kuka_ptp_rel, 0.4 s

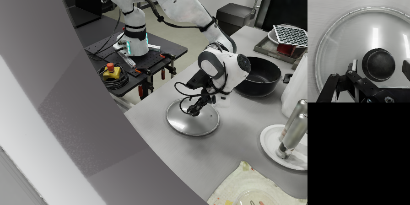R joints -40 51 30 -94 -34 109 1, 524 -177 49, -46 -4 -88, -9 100 0, 73. Camera 891 -884 783, -49 57 -67, 76 65 0

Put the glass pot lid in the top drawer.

PTP_REL {A1 -0.04, A2 -0.23, A3 0.01, A4 -0.38, A5 -0.06, A6 -0.07, A7 -0.05}
GRIP(19.4)
